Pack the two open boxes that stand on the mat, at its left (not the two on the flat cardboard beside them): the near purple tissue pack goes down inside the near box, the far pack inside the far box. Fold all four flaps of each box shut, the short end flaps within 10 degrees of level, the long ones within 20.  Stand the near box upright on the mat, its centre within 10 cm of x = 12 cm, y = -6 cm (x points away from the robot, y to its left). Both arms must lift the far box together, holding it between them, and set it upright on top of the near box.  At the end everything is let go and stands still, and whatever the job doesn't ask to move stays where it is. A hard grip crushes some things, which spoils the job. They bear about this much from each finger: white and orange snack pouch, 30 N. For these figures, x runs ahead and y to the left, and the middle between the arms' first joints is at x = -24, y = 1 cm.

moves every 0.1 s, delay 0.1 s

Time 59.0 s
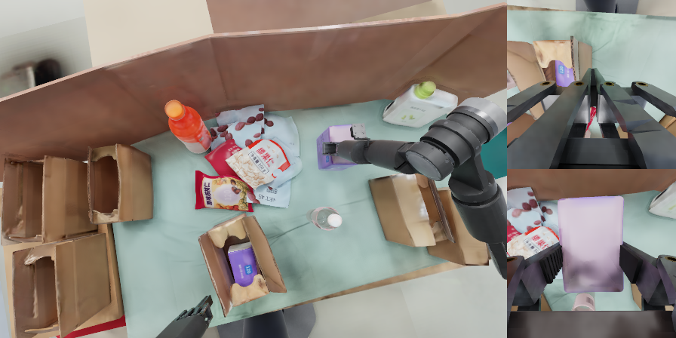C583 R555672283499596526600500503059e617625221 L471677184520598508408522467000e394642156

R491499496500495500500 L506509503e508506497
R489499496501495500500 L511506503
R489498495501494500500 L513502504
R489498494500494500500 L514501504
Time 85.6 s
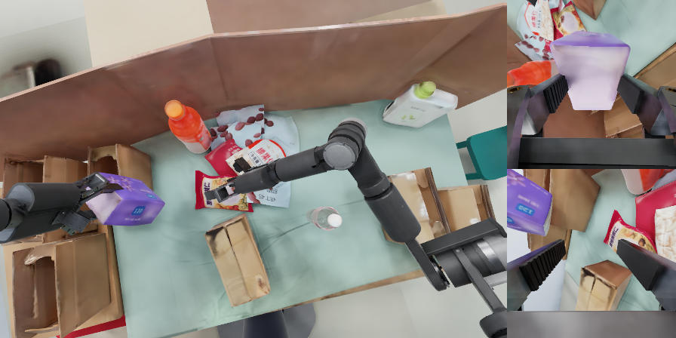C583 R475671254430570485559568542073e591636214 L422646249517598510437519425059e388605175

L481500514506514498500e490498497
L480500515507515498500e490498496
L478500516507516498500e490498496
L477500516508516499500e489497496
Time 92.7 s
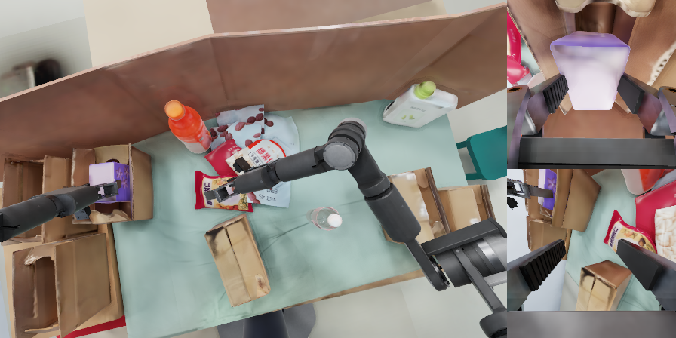C583 R475671254430570485559568542073e591636214 L401680258498596527400500492059e381625163

L500515499
L500515498
L501515498
L501515499
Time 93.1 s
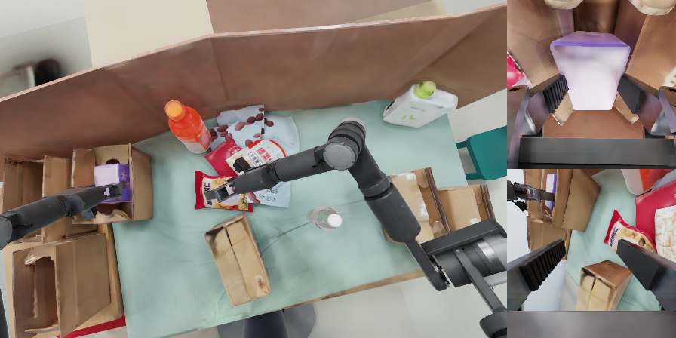C583 R475671254430570485559568542073e591636214 L401686258498596527400500492059e381628161

L500514499
L501512495
L502511491
L502509488
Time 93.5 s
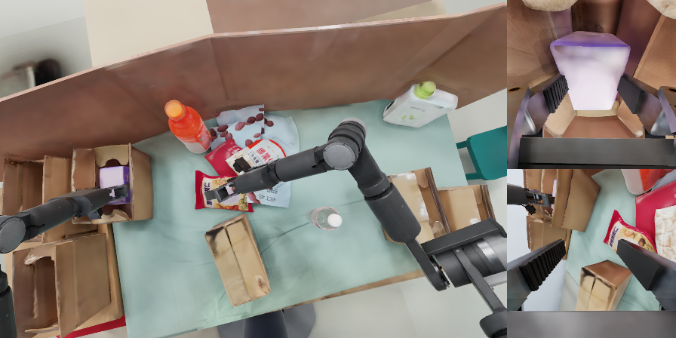C583 R475671254430570485559568542073e591636214 L402691256498596526400500492059e381631159

L502507487
L502506487
L502505486
L503505486
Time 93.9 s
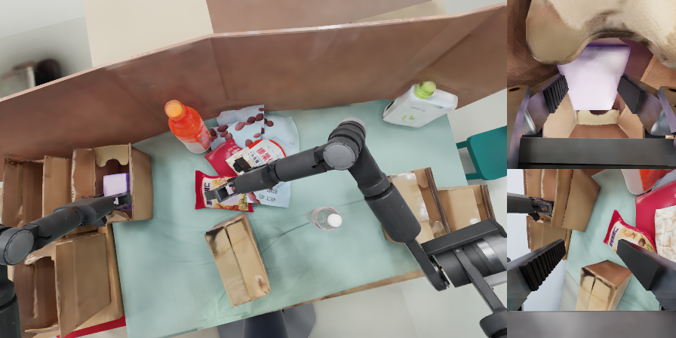C583 R475671254430570485559568542073e591636214 L403693251497596527400499492059e380635156

L502504491
R495501498500500500495 L504502492500499499500
R490503496500500500495 L507501491500498499500
R488503494 L509501490500498500500
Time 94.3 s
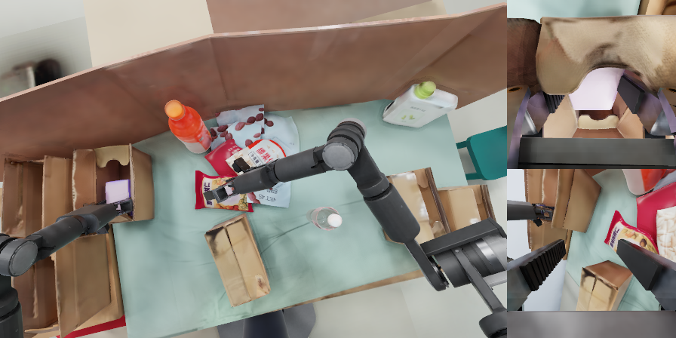C583 R473671254430569485559569542070e590636214 L405694247498596527400500491059e379637153

R488503494 L510501489500497500500
R488503494 L510501489500497500500
R492501496 L506501494
R493501496500500500494 L507501495500499500500
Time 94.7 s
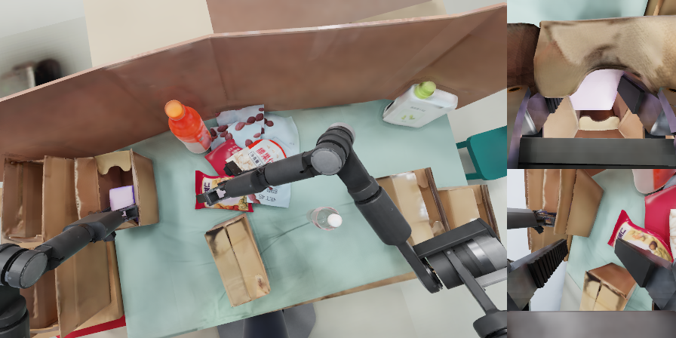C583 R469672252430569485559569542068e587636213 L408694242496596526401500486059e379640151

R491502496500500500494 L510501492499498500500
R490502495500500500493 L511501490500498500500
R489503495 L511500490500498500500
R489502495 L511501490500498500500
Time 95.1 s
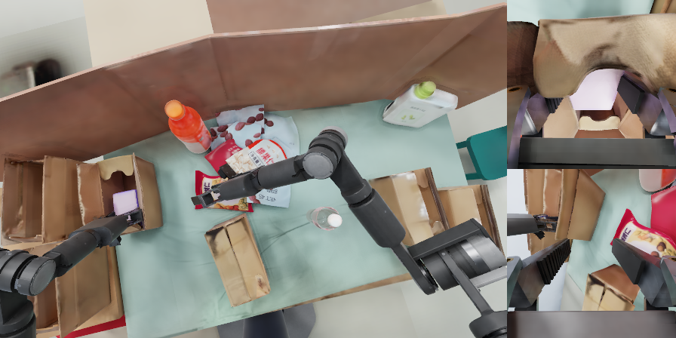C583 R465673250430570486559569542061e585636212 L411695239495597526401500483059e380641150

R489502494 L511500491500497500500
R490502494 L511500490
R491502495 L511500492500498500500
R493502497 L510501492
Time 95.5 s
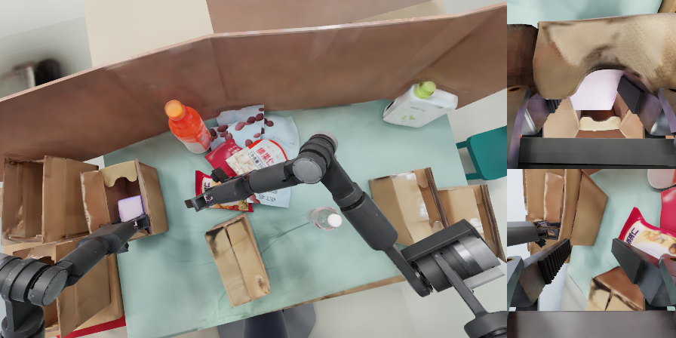C583 R461674248430570486559569542061e582637211 L415695235494597525402500479059e382643149

R495501497 L511501491500498500500
R496501497 L511501490500497500500
R496501498 L512500490500498500500
R496501498 L511500490500498500500
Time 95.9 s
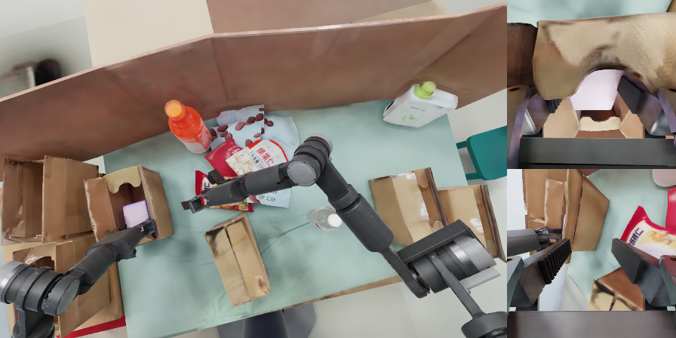C583 R459675248430569486559569542061e581637211 L420695231493596525403500475059e384645148

R496501498 L511500491500498500500
R496500498 L511501491500498500500
R496500498 L511501491500498499500
R496501498500500500494 L510501491500498499500
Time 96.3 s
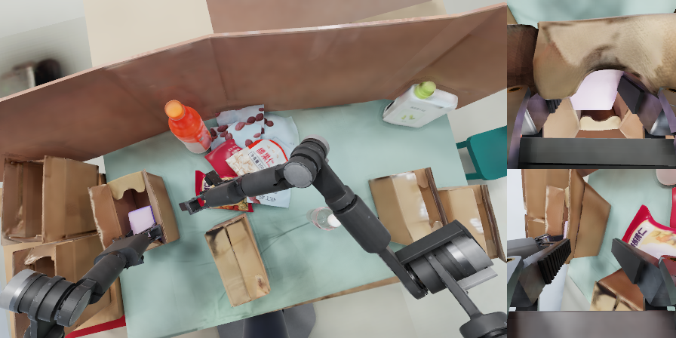C583 R458675247430569486559569542061e580637211 L424695227493597525404500472059e386647148

R496501498500500500494 L510501490500497500500
R495501498 L511501490
R495501498 L512501490500498500500
R496501498 L511501490500497500500
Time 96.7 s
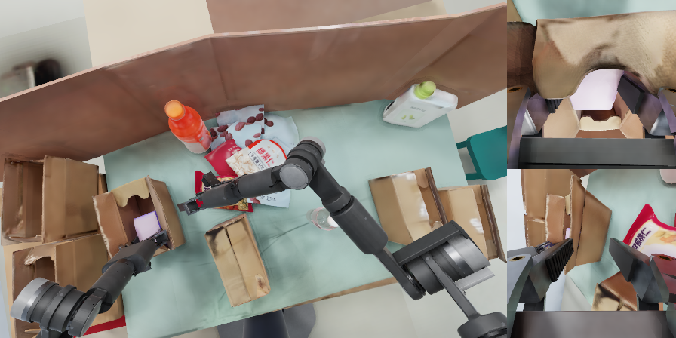C583 R456676246430570486559569542054e578636210 L428695223491596525405500467059e388648147

R496500498 L502503496
R496501498 L492505501
R496501498 L489505502
R496501498 L494503501500500500514
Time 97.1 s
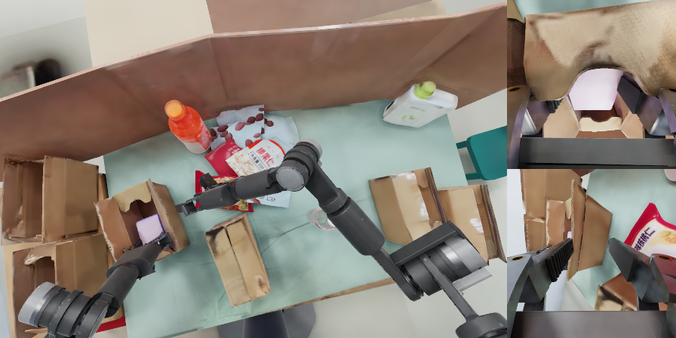C583 R455677245430570486559569542054e577636210 L428696222491596525406500467059e389649146

R496501498 L499501500500500500508
R495500498500500500495 L500494499500500500505
R496500498500500500495 L500488500
R496500497 L500485501
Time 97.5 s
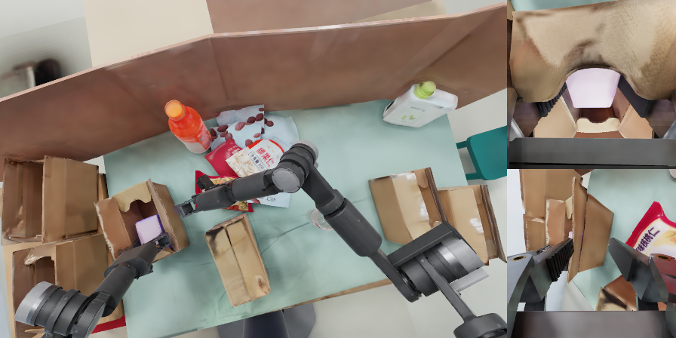C583 R453677245430570485559569542050e576636209 L427695222491597524406500467068e388649146

R496501498 L500485501
R496501498 L500485501
R496501498 L500485501
R496501498 L500486501
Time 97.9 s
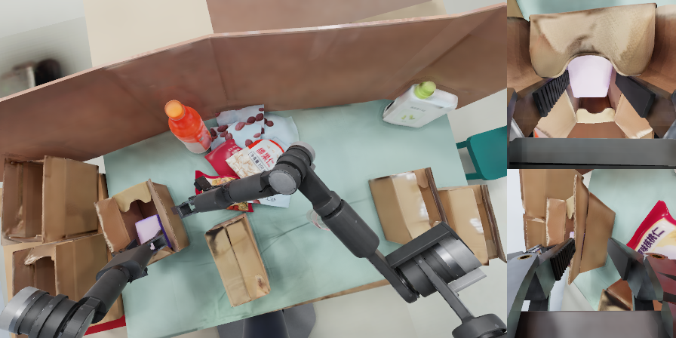C583 R452677244430570486559569542049e575636209 L426689222491597524406500467068e388647148

R496501498 L501486501
R497500499 L501486501
L500486501
L500487501
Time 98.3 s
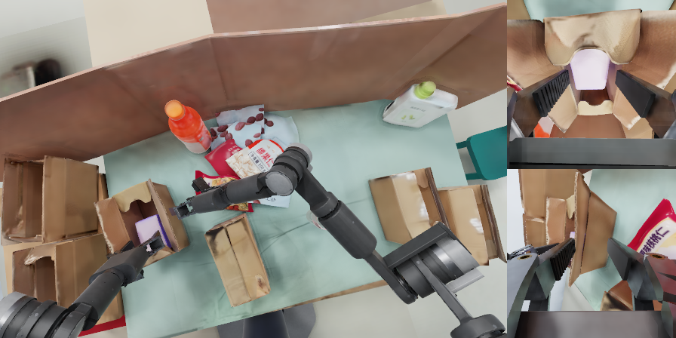C583 R451678244430570485559569542049e574636209 L426683222491597524406500467068e388644151

L501488501
L501490501
L500491501
L500492501
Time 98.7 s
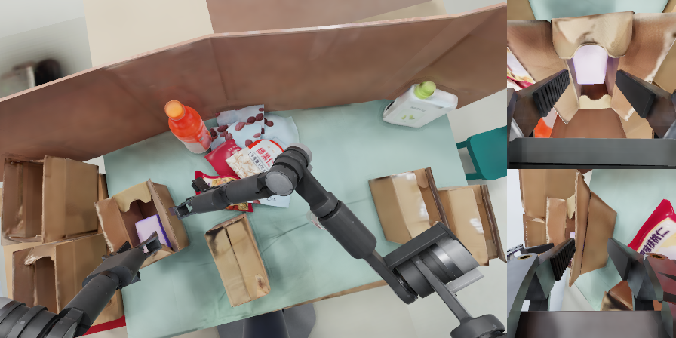C583 R450678244430570485559569542049e574636209 L426679222491597524406500467068e388642153

L500492501
L500493501
L500494501
L501494500
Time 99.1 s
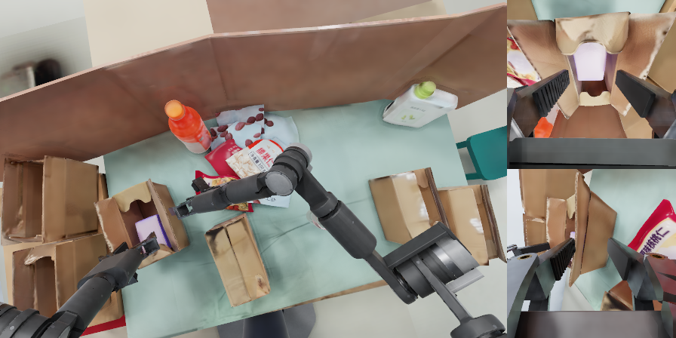C583 R450678244430570485559569542049e574636209 L426676222491597524406500467068e388641154

L501495500
L500495501
L500496500
L500496500
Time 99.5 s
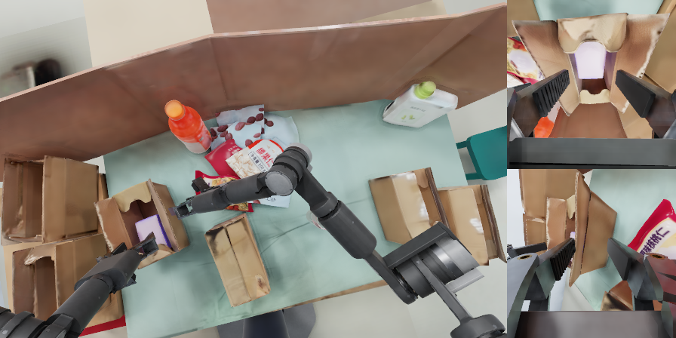C583 R450678244430570485559569542049e574636209 L426674222491597524406500467068e389640155

L500497500
hold
L501498501
L501497500
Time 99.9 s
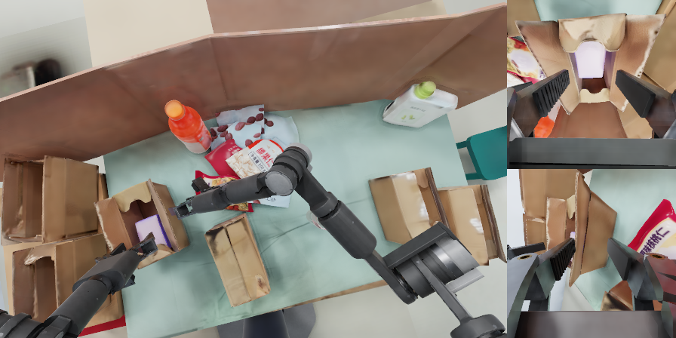C583 R450678244430570485559569542049e574636209 L426673222491597525406500467068e389640156

L500497500
L500498500
L500498500
L500497500
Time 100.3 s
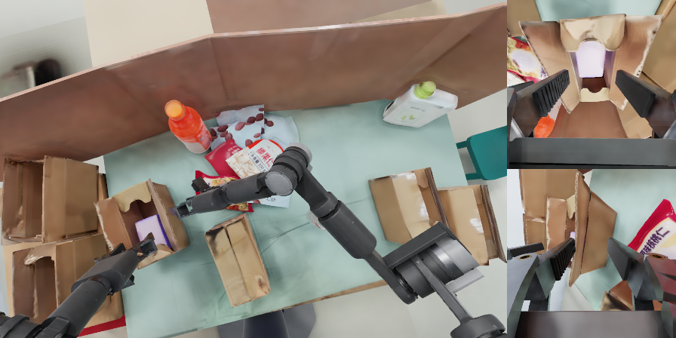C583 R450678244430570485559569542049e574636209 L426672222491597524406500467068e389639156

L500497501
L501497501
Re504498503 L501497500
Re504498503 L500498500
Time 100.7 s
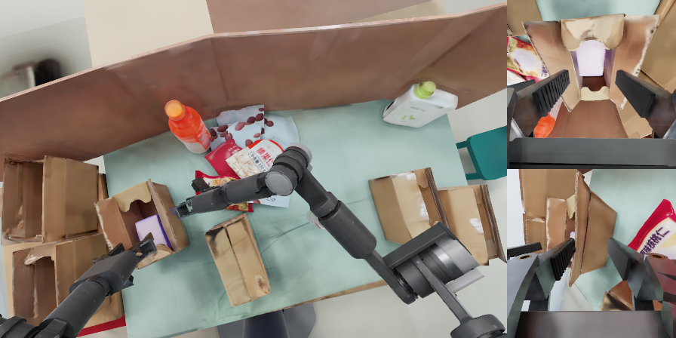C583 R450677243429569485559569542049e574636209 L426671222491597525406500467068e389639157

L500498500
hold
hold
hold
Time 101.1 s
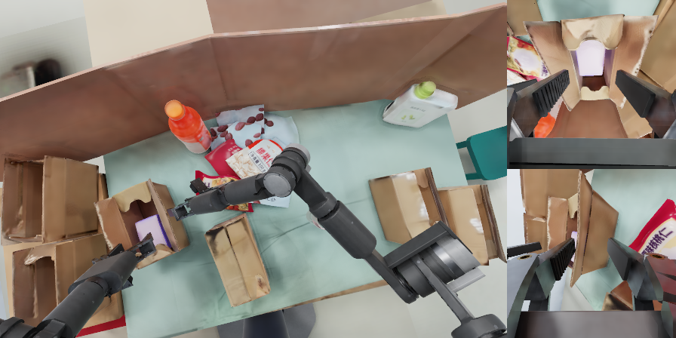C583 R450677243430569485559569542049e574635209 L426671222491597525406500467068e389638157

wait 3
L503501495497499499495
L505503489494499498495
L506503488494499498494
L505503488494498498500
L506503487494498497500
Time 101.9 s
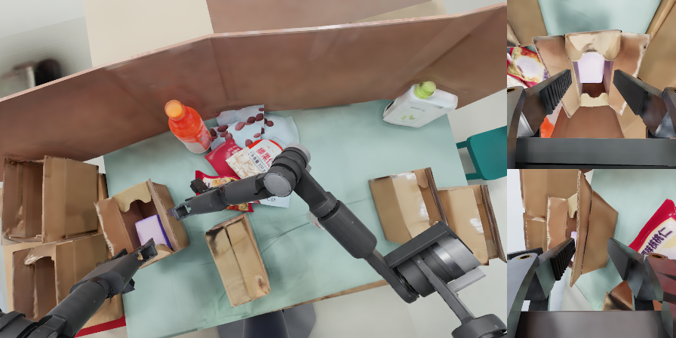C583 R450677243430569485559569542049e574635209 L428672217493599516407500464061e391638158

L505502490496499498500
L505503490495499498495
L505504488494498497495
L506504488494498497495
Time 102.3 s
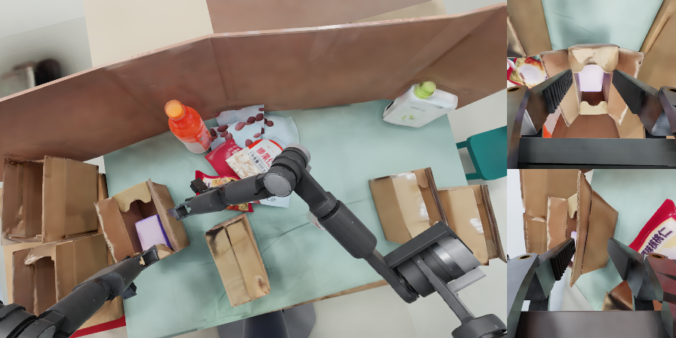C583 R450677243430569485559569542049e574635209 L430672212497600508407500462056e393638158

L506504488493499497500
L503503493496499498500
L502507496498499500500
L502512495
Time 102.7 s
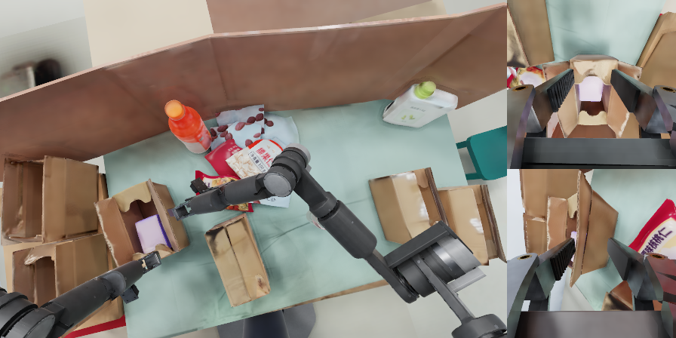C583 R450677243430569485559569542049e574635209 L432674209500600502408500461056e394639158

L501509497
L499509500
L499512502
L499514502
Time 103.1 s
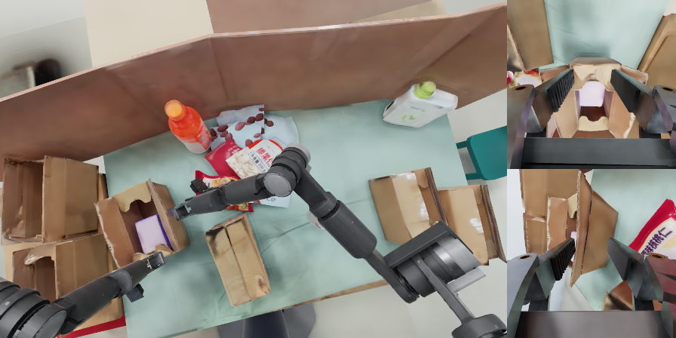C583 R450677243430569485559569542049e574635209 L433678209500600501408500461056e395641157

L498513501
L497512503
L497512506
L496512507
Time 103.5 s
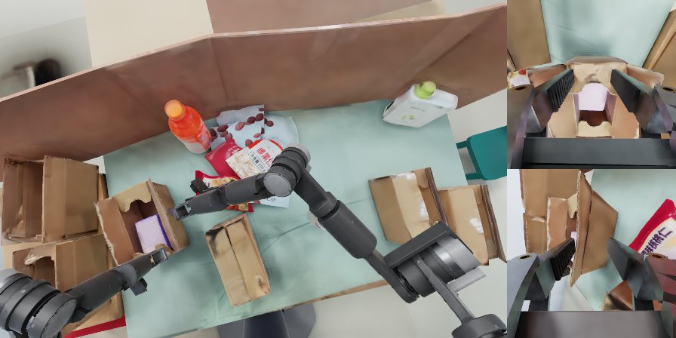C583 R450677243430569485559569542049e574635209 L432683211500600501408500461056e394643155

L496511507
L496511507
L496512506
L497510505
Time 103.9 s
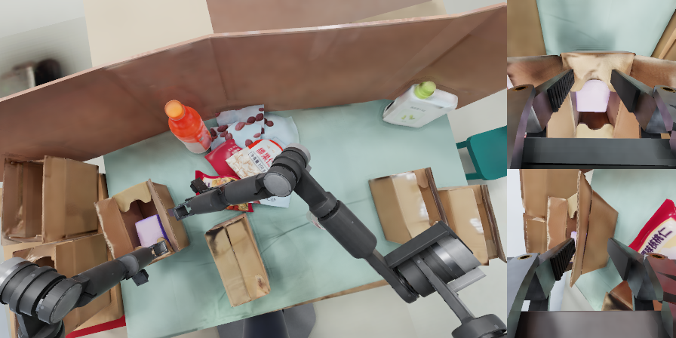C583 R450677243430569485559569542049e574635209 L431688214500600501408500461056e394643155

L499505502
hold
L499494500499505499500
L499488501499510499500
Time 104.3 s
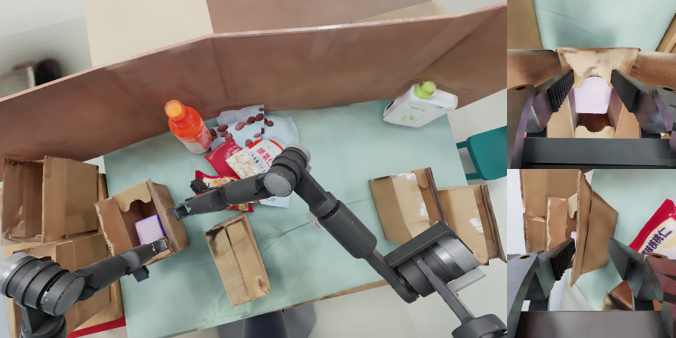C583 R450677243430569485559569542049e574635209 L431689214500600500407500464056e393643155

L498486502500510500500
L499489502501507501500
L497489503501509500500
L495487502500514500500
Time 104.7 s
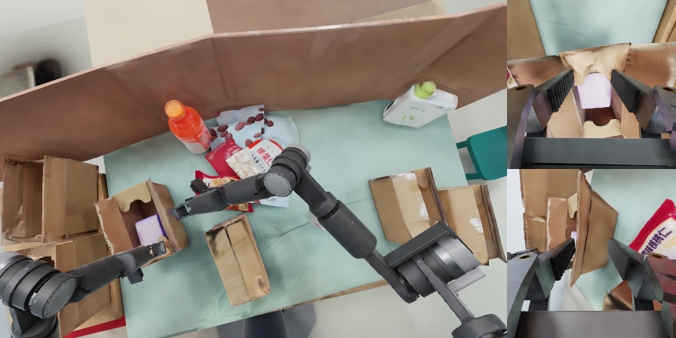C583 R450677243430569485559569542049e574635209 L430684215501600500402501478056e392640157

L494490502500509501500
L492493503500511500500
L490493504500517500500
L487492505501517500500
